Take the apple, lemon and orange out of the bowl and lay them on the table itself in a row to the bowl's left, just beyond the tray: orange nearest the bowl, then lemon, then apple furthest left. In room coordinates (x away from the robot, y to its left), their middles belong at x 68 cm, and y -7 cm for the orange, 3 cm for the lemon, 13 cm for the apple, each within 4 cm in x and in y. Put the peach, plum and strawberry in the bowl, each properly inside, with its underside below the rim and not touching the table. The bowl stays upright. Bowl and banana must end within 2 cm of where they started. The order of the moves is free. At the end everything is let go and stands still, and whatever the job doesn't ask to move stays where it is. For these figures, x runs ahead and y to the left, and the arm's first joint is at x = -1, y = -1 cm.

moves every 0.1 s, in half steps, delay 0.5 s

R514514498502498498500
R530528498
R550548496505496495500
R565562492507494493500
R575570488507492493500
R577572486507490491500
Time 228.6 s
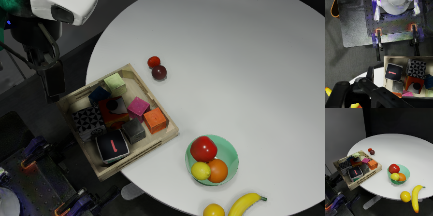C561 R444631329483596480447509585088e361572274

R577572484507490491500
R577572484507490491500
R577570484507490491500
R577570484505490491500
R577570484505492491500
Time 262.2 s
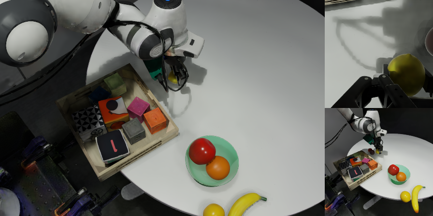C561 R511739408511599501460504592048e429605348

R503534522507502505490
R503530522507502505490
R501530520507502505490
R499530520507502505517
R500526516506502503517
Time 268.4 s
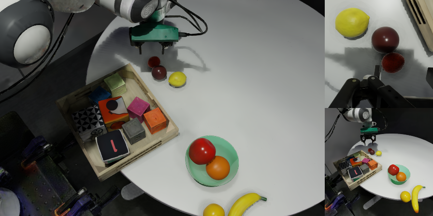C561 R488729427498600494400497496071e429602347

R521514509
R521510509
R521508509
R521508509
R519508510
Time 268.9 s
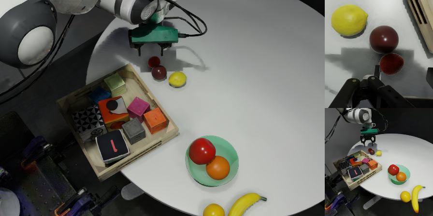C561 R487731427497600493400497494071e429604348

R515504506
R509500505
R502498504
R498496502
R496498501
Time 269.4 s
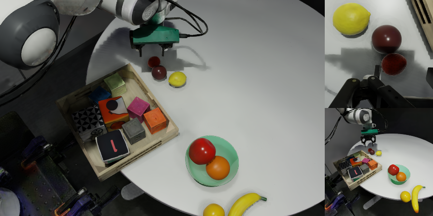C561 R489732427498600493400497493071e430606348

R496498499
R498500496
R498500496
R498500496
R498500496
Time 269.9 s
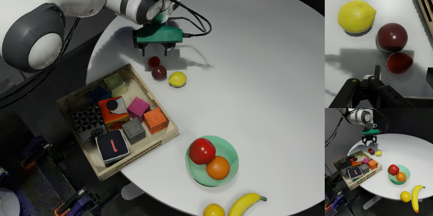C561 R490733428497600493400497494071e432608348

R498500496
R498500496
R498500496
R498500496
R498498496
hold
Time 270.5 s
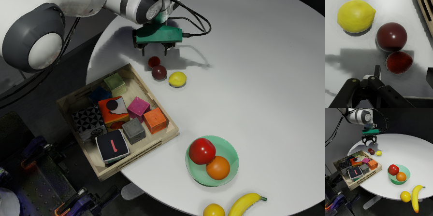C561 R490733428497600492400497494071e432607348

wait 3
R498512500506486497500
R496528501510474497500
R496544502514462496500
R496552502516456498500
R500554502514466500500
R504556503510478501500
R507550505508488501500
R507546511506492501500
R508534513506494501500
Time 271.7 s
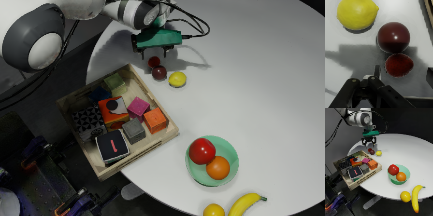C561 R489738428500600495402499481071e432608348

R510522513506496501500
R512514515506496501500
R512510515506496501500
R512510515506496501483
R512510515506496501483
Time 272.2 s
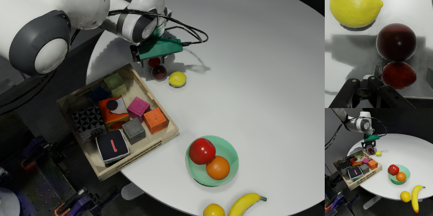C561 R488745426500600497404500473071e434610348

R512510513504496501486
R509508511
R507506509
R503502508
hold
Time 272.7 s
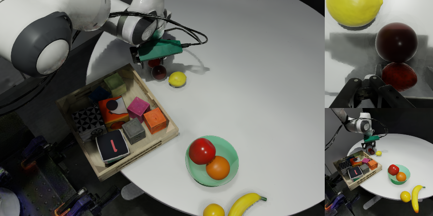C561 R488746427500600499404500472057e434611349

hold
hold
R498498496
R498498496
R498498496500500500460
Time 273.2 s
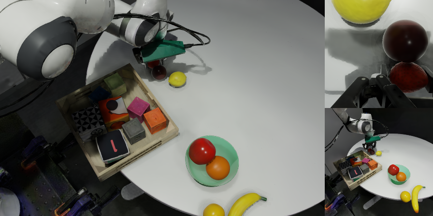C561 R490747428500600500404500471054e436613348

R498498496500500500460
R498498496500500500460
R497500494500500500460
R497500494498500500460
R497500494498500500460
R497500494
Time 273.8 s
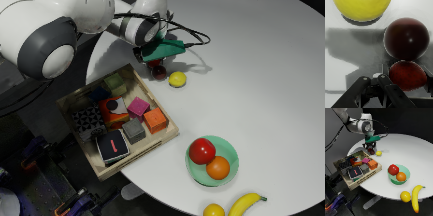C561 R490747429500600500404500471045e436613349

R497500494
R497500494
R497500494
R497480494
R497460494
R498436496
R498418496
R499418490
R500428482
R499452476
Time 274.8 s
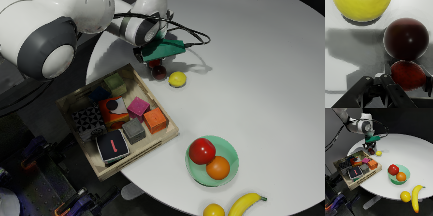C561 R490746428500600500404500471045e435612348

R501472474
R503484473
R503488475
R500488484
R499488492
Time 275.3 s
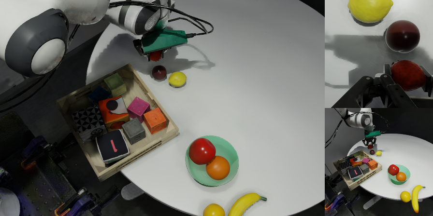C561 R491736428501600499404501471045e434607346

R498486498
R496488501
R496488502
R496488502
R498488502
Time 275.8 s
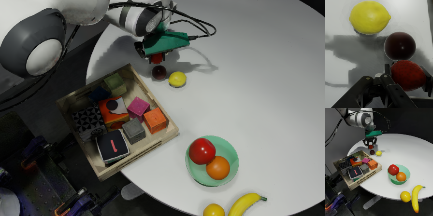C561 R492734424500600498404500471045e433604344

R498492502
R498496502
hold
R499502504
R501504504
R500502502
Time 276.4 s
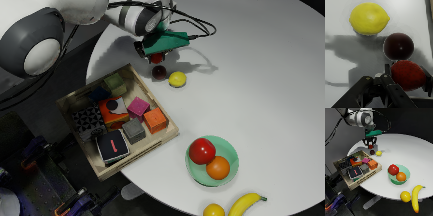C561 R492733423500600498404500471045e433603343

hold
hold
R503484496
R505464491
R510446470502506500490
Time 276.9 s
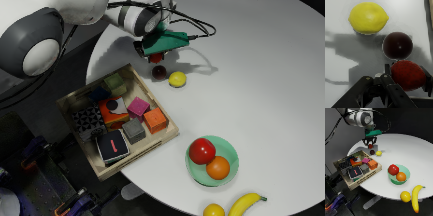C561 R492732423500600500404500471045e433601342

R512434450504512499490
R515434428504516499490
R515440415504518499490
R515452409504518498490
R512462408504518498490
R512468406504518498490
R514472405504518498490
R516474405504518498490
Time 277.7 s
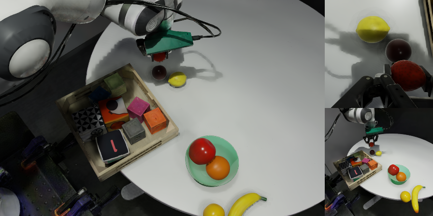C561 R496723416501600503403501478045e432595337

R520474405504518498490
R520474405506518497490
R522474406506518497490
R522474406505518495490
R523474408503518496490
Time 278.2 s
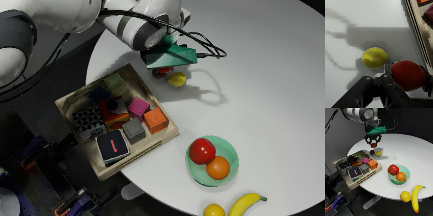C561 R500718400502600505401502489045e429587327

R521474409503518496490
R521474411504518498490
R523474410506516497490
R525474412506516497490
R525474412506518497490
